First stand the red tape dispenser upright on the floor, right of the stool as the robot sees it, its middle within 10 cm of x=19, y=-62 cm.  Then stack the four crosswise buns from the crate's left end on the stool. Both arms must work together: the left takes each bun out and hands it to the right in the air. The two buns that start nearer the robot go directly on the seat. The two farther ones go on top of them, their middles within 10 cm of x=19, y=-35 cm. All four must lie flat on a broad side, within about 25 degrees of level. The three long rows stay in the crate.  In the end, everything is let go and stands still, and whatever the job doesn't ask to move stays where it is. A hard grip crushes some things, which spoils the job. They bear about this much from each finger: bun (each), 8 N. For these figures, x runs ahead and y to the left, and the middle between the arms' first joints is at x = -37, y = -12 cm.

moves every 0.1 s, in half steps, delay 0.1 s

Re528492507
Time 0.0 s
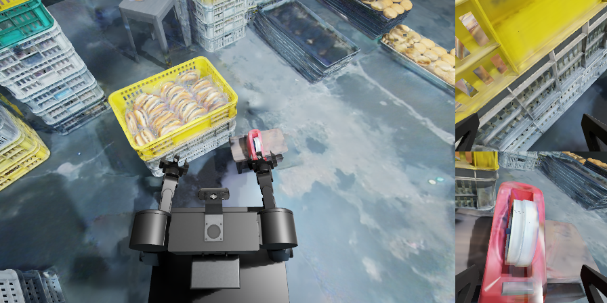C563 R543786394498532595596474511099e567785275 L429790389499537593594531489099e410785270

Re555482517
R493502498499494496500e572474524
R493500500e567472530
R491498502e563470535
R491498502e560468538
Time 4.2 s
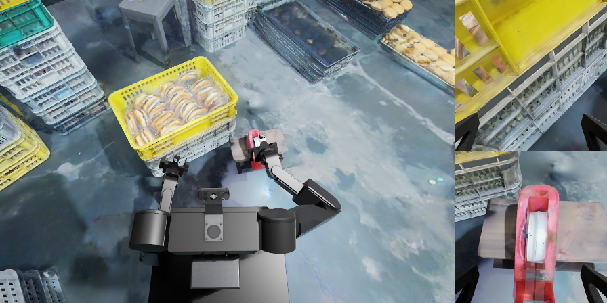C563 R540771394483570569597498525099e607748315 L429790389499537593594531489099e410785270

R508506504
R504504502
hold
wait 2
R495518516489504498500
R489536533479506498500
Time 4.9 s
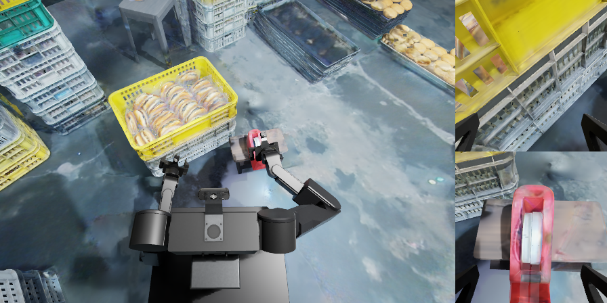C563 R542773394486573567597498523099e606748316 L429790389499537593594531489099e410785270

R481542549477506499500
R479548543477504499500
R486534525487502499500
R491526514493502498500
R490524510494500499500
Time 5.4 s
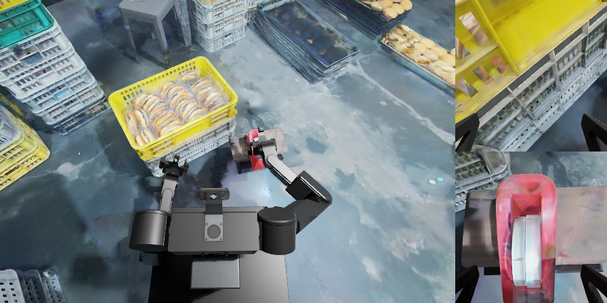C563 R541781402490582556598500518099e600749324 L429790389499537593594531489099e410785270

R485528513494498499500
R488528514
R488526511496498501500
R490524507
R488518507
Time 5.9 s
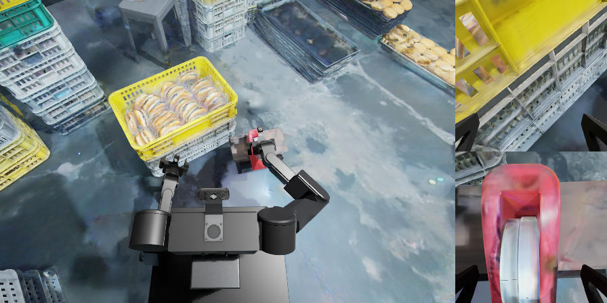C563 R541787405491584554598500518099e598750325 L429790389499537593594531489099e410785270

R487512502
R486512501
R484516502
R484520502496498501500
R486520501
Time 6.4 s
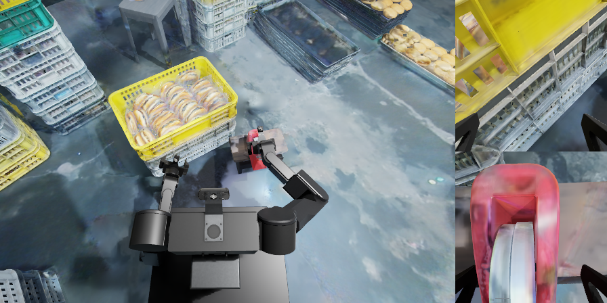C563 R541790407491584553598500517099e597751325 L429790389499537593594531489099e410785270

R486512501498498501492
R487506499498498501492
R485504496498498501485
R486504498498498501485
R492504499500498500485
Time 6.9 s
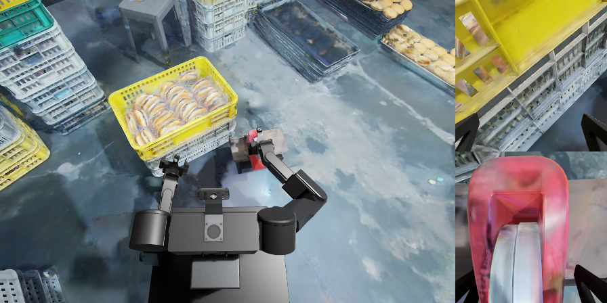C563 R539791407490585552598501518078e596752326 L429790389499537593594531489099e410785270

R497502500500500500485
R502502499499500498485
R500502500499500498492
R500502500500500500492
R500502500500500500492
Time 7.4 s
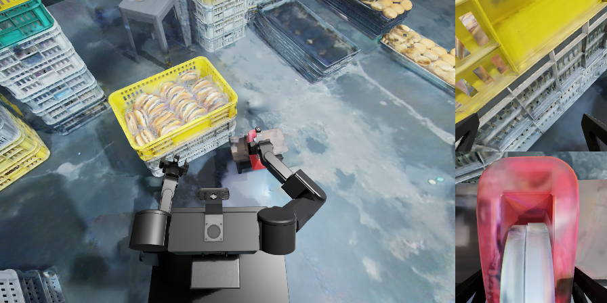C563 R539791407489585552598501519074e596752326 L429790389499537593594531489099e410785270

hold
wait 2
R509460498500502500490
R519420499500504500490
R546422506504510499490
R561426519516512501490
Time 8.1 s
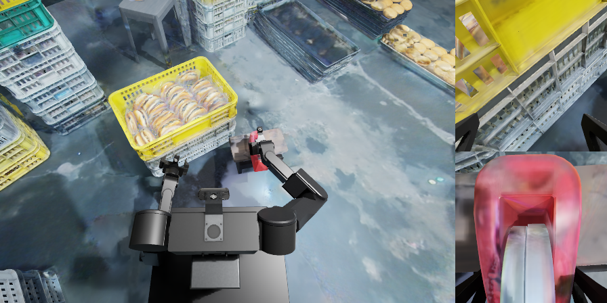C563 R543790404493589546599500515074e597750326 L429790389499537593594531489099e410785270

R563430525518514504490
R563438521516516505490
R565450514514516505490
R565456514512514503490
R572454517511516502490
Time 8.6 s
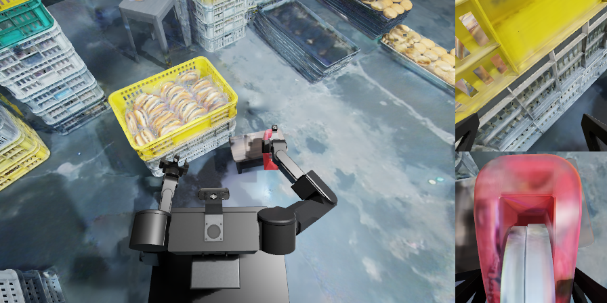C563 R561787404501588547600499500074e605746320 L429790389499537593594531489099e410785270

R577454520513520501490
R580454521513520501490
R579456519513518501490
R579456519513518501490
R579454519513518501490
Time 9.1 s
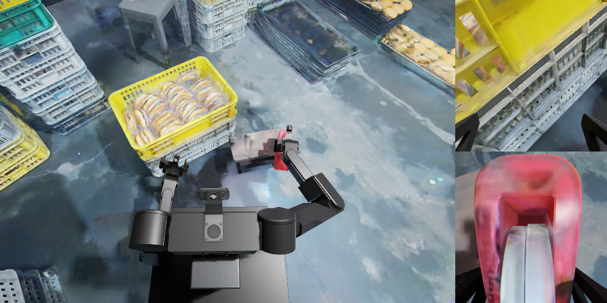C563 R578787404508588547599499485074e610743315 L429790389499537593594531489099e410785270

R581454519513520501490
R583454518513520501490
R583454518513518501490
R586458519512518499490
R586462519512520499490
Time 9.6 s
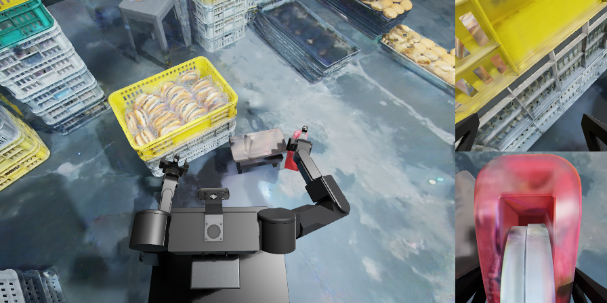C563 R596788404515588545595499470074e613741311 L429790389499537593594531489099e410785270

R583464518512520499490
R560490518512514499490
R542514516512508499490
R525528514508506501490
R506538515508502501490
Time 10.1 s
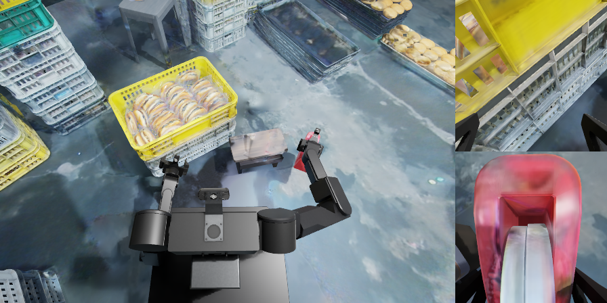C563 R612794404523587544591497458074e613741309 L429790389499537593594531489099e410785270

R494536522511500502490
R494534522510500503490
R498534521510500503490
R504536522510502500490
R501538522508502501490
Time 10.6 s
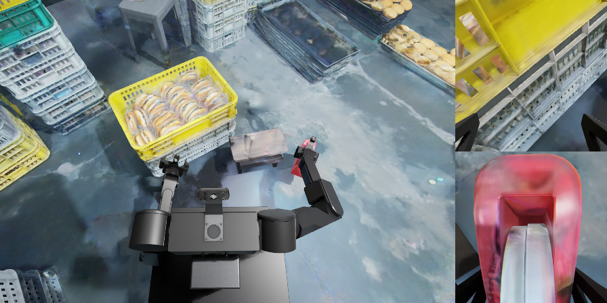C563 R612814403523587544591497458074e608749310 L429790389499537593594531489099e410785270

R497540522508500501490
R497540522508500501490
R498536521507500502490
R500514520507502502490
R499502526508502501490
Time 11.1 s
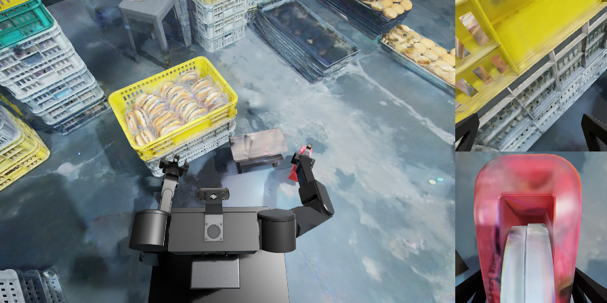C563 R611831402522588542591497458074e602755313 L429790389499537593594531489099e410785270

R498494534513500501490
R495496534511500502490
R493490538511498502490
R492482540511498502490
R495474544511500502490
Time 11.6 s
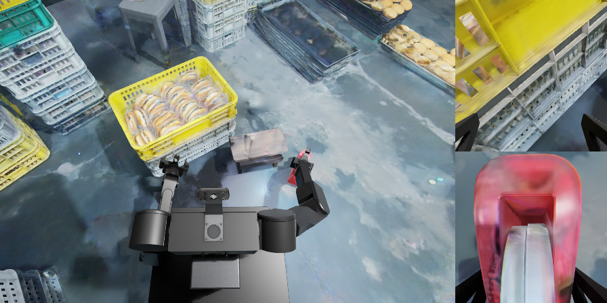C563 R612839400523588542591497458074e599757314 L429790389499537593594531489099e410785270

R494470546513500501490
R493470548513498501490
R490472544511498502490
R492472543513498501490
R493466545513498501490
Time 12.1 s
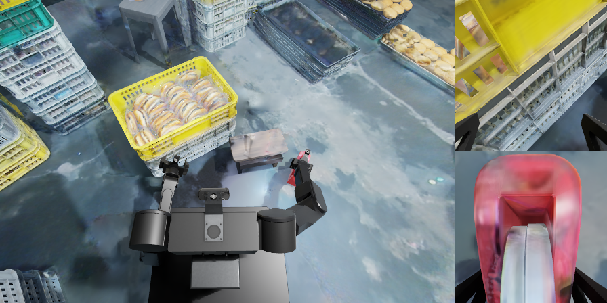C563 R612843400523588543591497458074e597758316 L429790389499537593594531489099e410785270

R493462545511498502490
R493458545513498501490
R490456547513498501490
R490456547514498502490
R488456548514498502490
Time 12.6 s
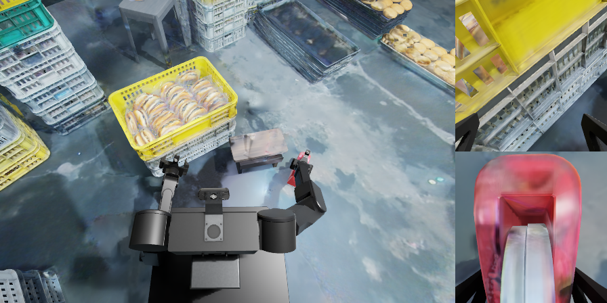C563 R612843400523588542590497457074e597758316 L429790389499537593594531489099e410785270

R489460543511498502490
R490470530508498501490
R495486514
hold
R505502496
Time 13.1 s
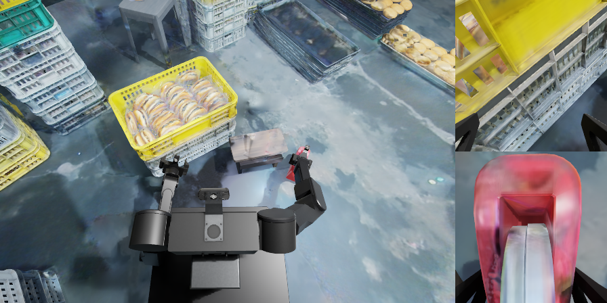C563 R610838406522585547591500458074e597757318 L429790389499537593594531489099e410785270

R505502496
R505514496
R504526495
R502538493
R502538496
R502528499
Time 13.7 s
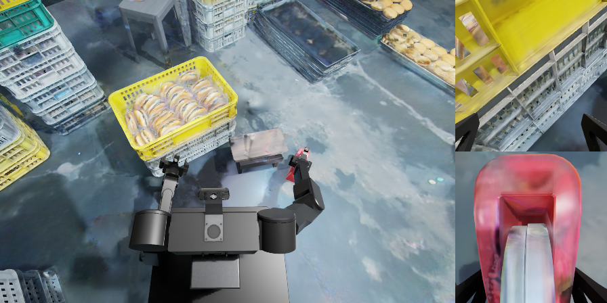C563 R611842406522585548591500459074e595758319 L429790389499537593594531489099e410785270

R503518500
R504516499
R503520498
R502516496497500500522
R501512494497500500522
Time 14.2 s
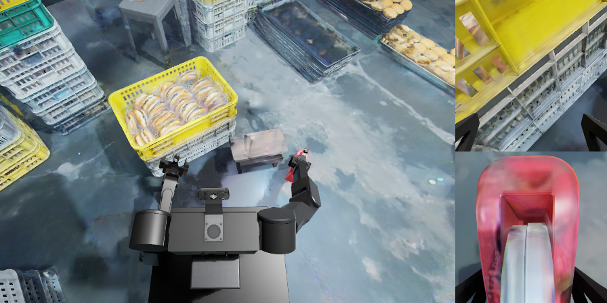C563 R611845408522584549591501458079e592758322 L429790389499537593594531489099e410785270

R499516486494500499515
R501534464490500500500
R500536463490500500500
R501536464490500500500
R501532467490500500500
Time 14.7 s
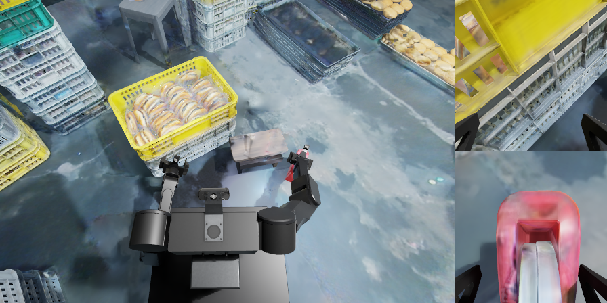C563 R611842411522583552591502458094e592758323 L429790389499537593594531489099e410785270

R501526474492502499500
R499516486
R491482482
R484450475
R475422483507492502500
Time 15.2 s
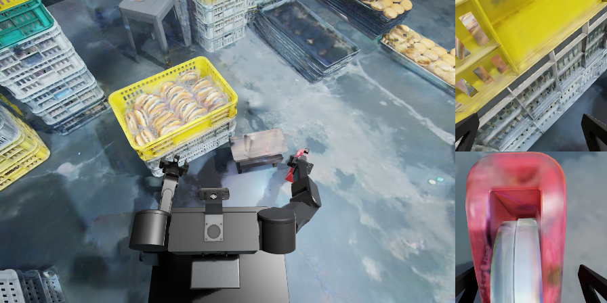C563 R611844402524587544590497456094e594758319 L429790389499537593594531489099e410785270

R487426509511494502500
R481426511512492499500
R478424497509490498500
R474414489510484497500
R491436492509490496500
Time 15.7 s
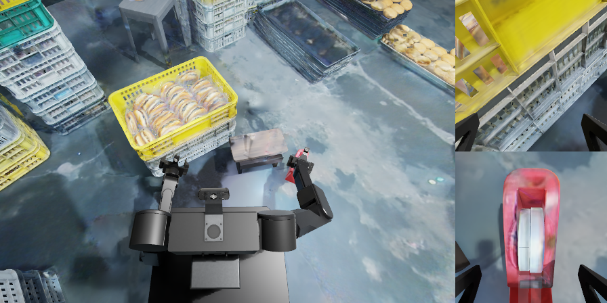C563 R608829398522585548592498461094e604756307 L429790389499537593594531489099e409784268

R484438502511486494500 L485504473501502492493
R479438498512480493500 L474506447502504486493
R480434490513476491500 L455512426499502488500
R492452493510484493500 L466504451500502493500
R482448499511478492495 L460464460492496493490
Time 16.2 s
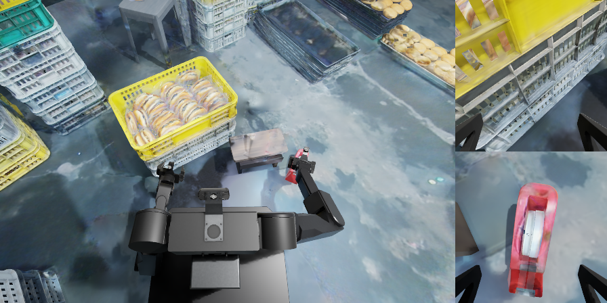C563 R605818395520580557596494474094e611751299 L424793378505538592597522486092e405782260

R474438495516470488495 L453430453485492486490
R479436488515470487500 L449404461488490494495
R481446487512476489500 L462410476487490499500
R475452493511476492500 L474410489488492497500
R481468494506484495500 L482424503
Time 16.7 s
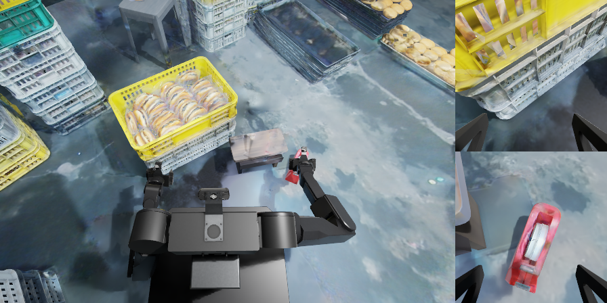C563 R601808394514572568599488493090e616744294 L416782370502555583599510491081e400778256

R488466494507486492494 L478424504501494502491
R482460493510480490494 L476434488485490496491
R479454488510476490500 L471406494489490498495
R485466493507484492500 L480422503
R478460491508478491500 L476424505494492499500
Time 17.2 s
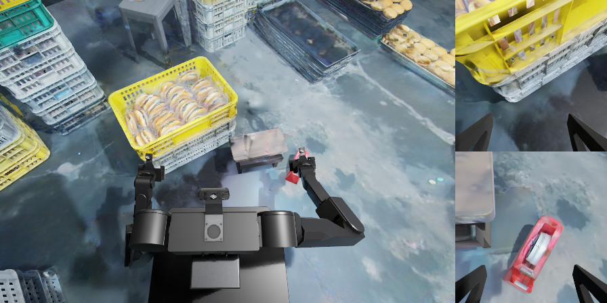C563 R599800392509567574598481506084e620738290 L410767368498565576600507497072e392774268

R468446487513470488500 L466424495475484493500e372412587
R463434480516468481492 L458392534488480494495e281302621
R454434484516468481492 L463416537480488507495
R438442483515470484495 L472462550478486507500
R438446483515474484500 L484490569482482496500e466388602
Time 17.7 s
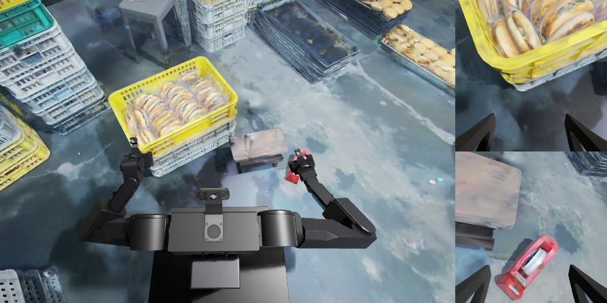C563 R591787389498556583589462527076e625729288 L401748374491578561599499516067e361742291

R447460485510480490500 L483510557484482495500
R444462489512482489500 L470504560489480498495
R441462491514484485500 L474514566488478494495e511468562
R430462489513484488500 L478516578488478494500
R446468495511488494500 L486510552493486498500
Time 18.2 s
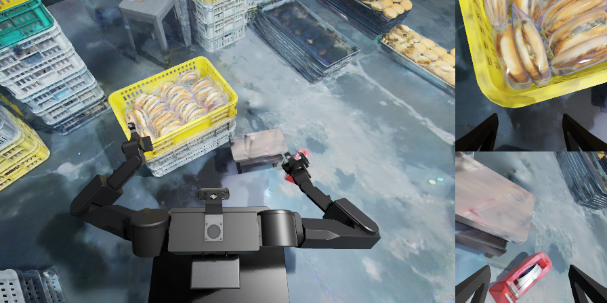C563 R581780386495550587578448534076e625727288 L398750387488585551595495530062e359728308

R440470497512490496500 L492518550491484494500e514482547
R433462497514488489500 L487516559490480493500e519474556
R412456495517484493500 L479506580491478494500
R439464498512490496500 L488512551494486495500
R440466497510490497500 L490520550491484494500
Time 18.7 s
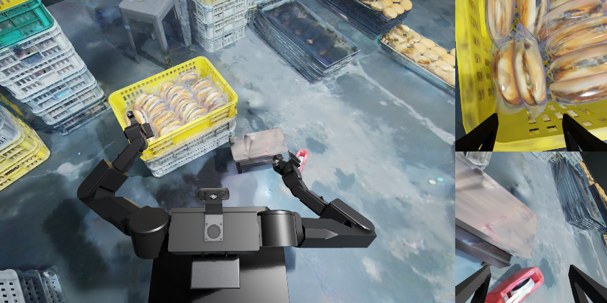C563 R569775385492542590569436536076e624730290 L395752402486589544590493543062e364724322

R436458497516488488500 L487518559490480493500e528472554
R418452496518486491500 L485514581490476490500e535464568
R438466496512488499500 L482502553494486499500
R440464497512488496500 L487506519496492501500
R436456497517488485500 L496508501
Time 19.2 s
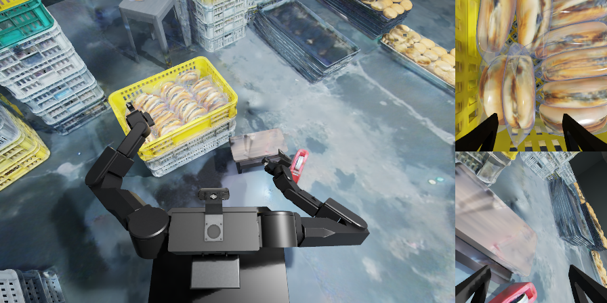C563 R557769383490534593556425534076e620737293 L393755414486592536583491555062e370720332

R416450495517484490500 L494506499e494474502
R415450493517484493500 L496504501e492468503
R420450492519486489500 L488492501
R422450493519486489500 L489494498
R421450491518484491500
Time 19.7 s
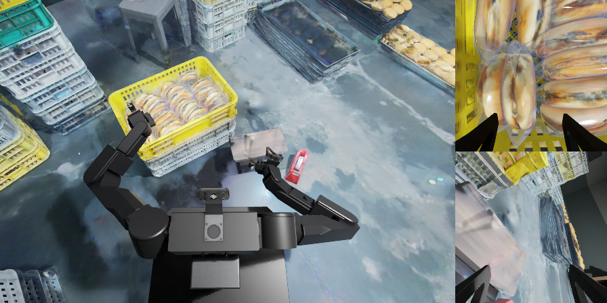C563 R542762382485525596542414529076e616742299 L394756414486592535583492555062e370717333

R422446493519484489500 Le494470502
R422448493517484490500 Le494464502
R421446491518484491500 L496492501
R424448489519486489500 L504500499
R427450489517486490500 L508506497
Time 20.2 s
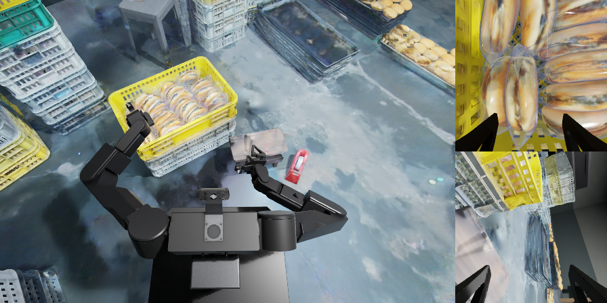C563 R524753381477515596523405520076e609748308 L393755414485592536583492556062e369713333

R450458492512488496500 L509506498
R462462493510490497500 L506502498e497478502
R465466493511492494500 Le497476502
R460464492512492499500 L494490502
R462466493510492500500
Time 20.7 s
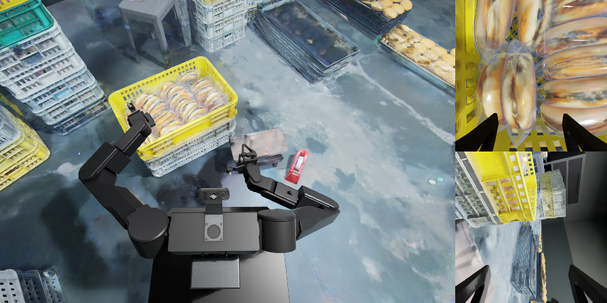C563 R514748380471510595515402515076e605750315 L394755414485592535583492555062e369711334

R470472493509494498500
R475470493509494498500
R475472493506494501500
R478472494508494501500
R475472493508494501500 Le497484500
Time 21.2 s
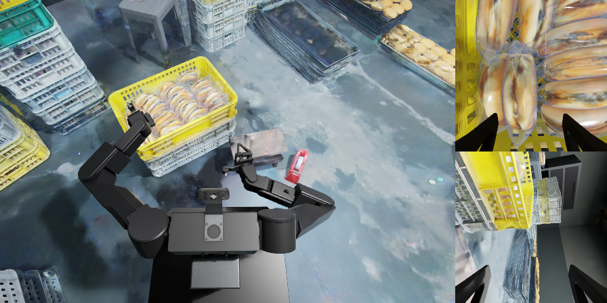C563 R510746380469508595510401512076e602751318 L394756414486593535583492555062e369711334

R480478493506496501500 Le497482500
R484476495505496504500 L496494501
R489478496505496504500
R492480496
R492480496
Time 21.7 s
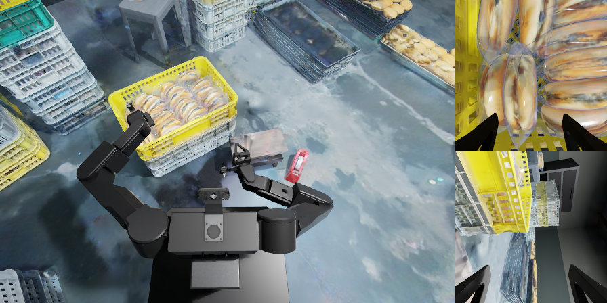C563 R508746379468508594509401511076e601752320 L393755414485592535583492555062e368709334

R494480495
R495484496
R496492498
R497496500
hold
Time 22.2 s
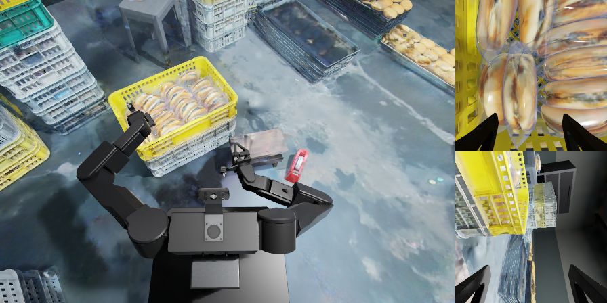C563 R508744379467506594510401509076e600752320 L394756414485592535583492555062e368709334

hold
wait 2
L492520503
L488542507
L481560504498500497500
L477572502495498496500
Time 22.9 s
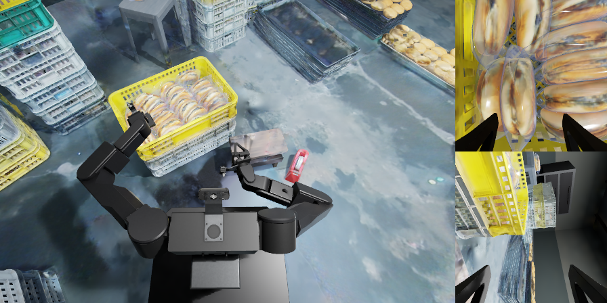C563 R507743379467505594510401509076e600752320 L393760416486592537585491552062e368711333

L480560503496496498500
L486550501496496498500
L490546500
L496546501
L503548500
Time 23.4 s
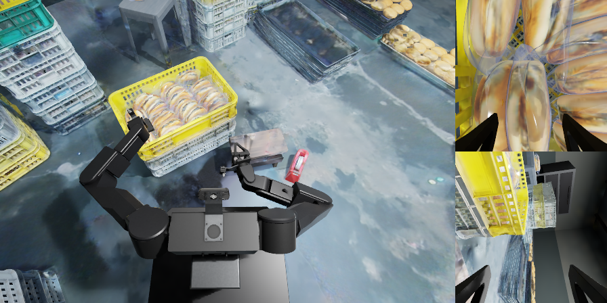C563 R507743379467505594510401509076e600752320 L389769416485592537584492553062e368716332

L506546501
L507544502
L507538502
L510532503
L506524501
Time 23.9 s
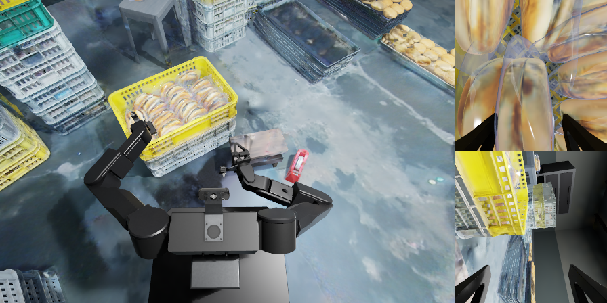C563 R507743379467505594510401509076e600752320 L390776416486592537584492553062e370720332

L506524501
L507526500
L510530500
L513532501
L510526500
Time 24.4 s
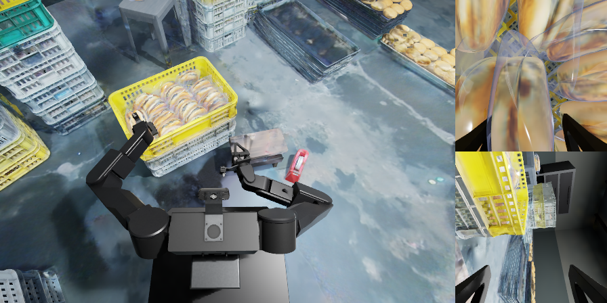C563 R507743379467505594510401509076e600752320 L391778417485592537584492553062e371722333

L509522498498498497489
L506518498498498497489e508520501
L509518498498498497494
L508518501
L507516500
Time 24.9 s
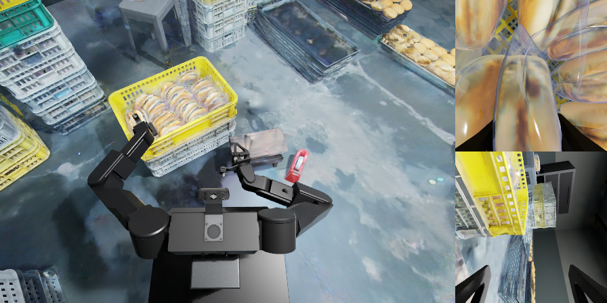C563 R507743379467505594510401509076e600752320 L391780417486592536583492554050e371724333

L507512500
L504508499497500500495
L506504501500502500495
L504500502
L504502499
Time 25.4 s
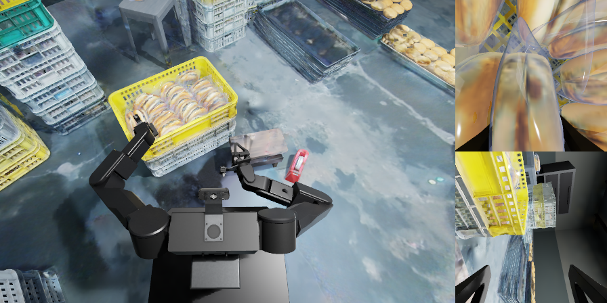C563 R507743379467505594510401509076e600752320 L392781417486592536583492555047e372725333

hold
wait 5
L497482502
L494464505
L488442511
L480426517
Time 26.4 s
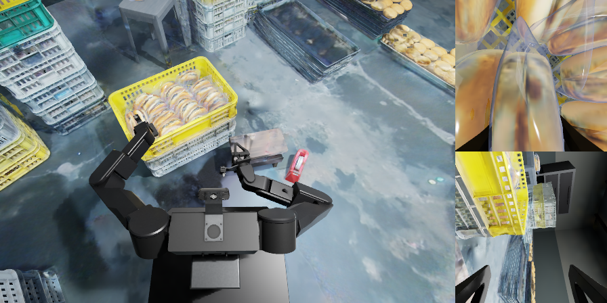C563 R507743379467505594510401509076e600752320 L393780416488594533584492554047e372723334

L481396521507500500500
L480378520509500498500
L487368512516504488500
L494374502519508476500
L508388494519508469500
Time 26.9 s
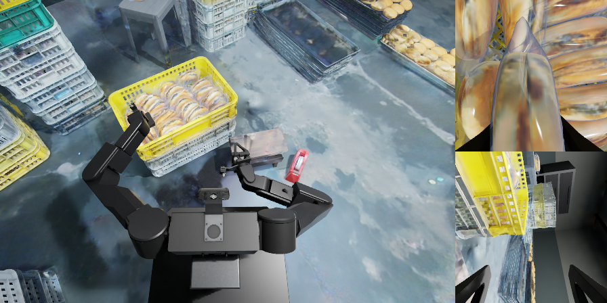C563 R507743379467505594510401509076e600752320 L395760419497593537586483549047e370715334

L518394497520506470500
L543420498519508471500
L552446496514508475500
L550470493509508478500
L555484494507506480500e511538502
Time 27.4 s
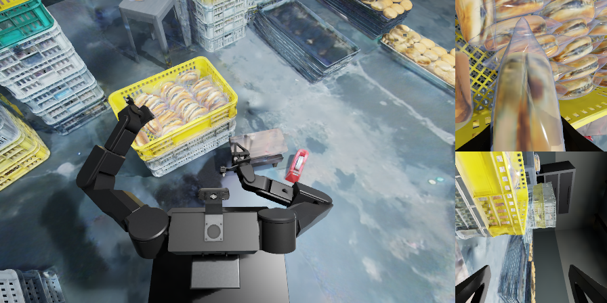C563 R507743379467505594510401509076e600752320 L405744418524585546581456539047e366715329

L568484497509508478500e518544507
L575484497509508478500
L542484496505504486500
L539480499507506485500
L549482499507504480500
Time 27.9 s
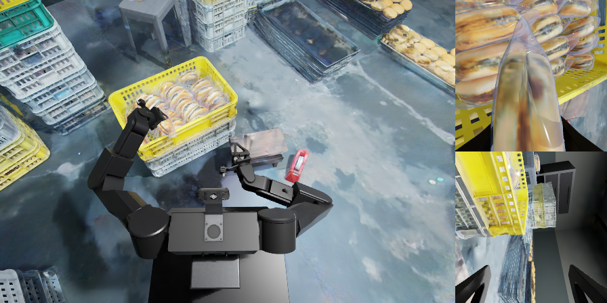C563 R507743379467505594510401509076e600752320 L422743418542577548574441531047e371726331

L569486496508506477500
L549488496505506486500
L542484496506506488500
L549480499509506481500
L565484494508508477500
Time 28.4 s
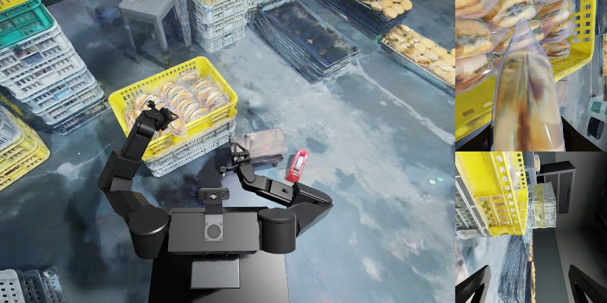C563 R507743379467505594510401509076e600752320 L437742417556567549565428524047e377734333

L548490494504506485500
L542486494505504486500e529534506
L548482494507504482500e536542506
L567490490506506478500
L548492492504506485500
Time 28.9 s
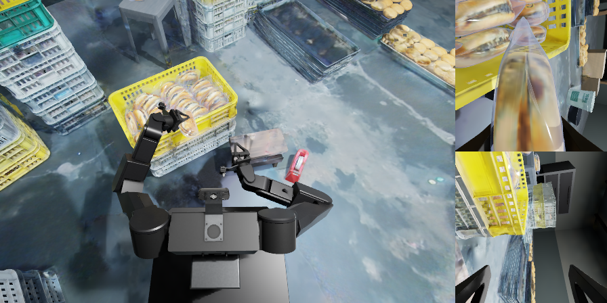C563 R507743379467505594510401509076e600752320 L454743415569555547554418519047e386745334

L540490490502506486500
L546488488504504482500
L563494484505506479500
L548496484502506486500
L538492487502504486500
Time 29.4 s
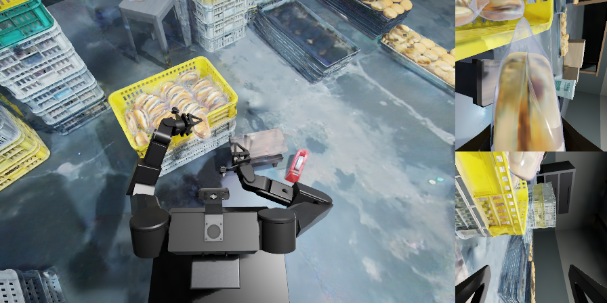C563 R507743379467505594510401509076e600752320 L467744412578545543543411515047e395754334

L543490488504504482500
L560498481502508479500
L547500483501508487500
L536494488502504489500
L544492490504504485500e544530490
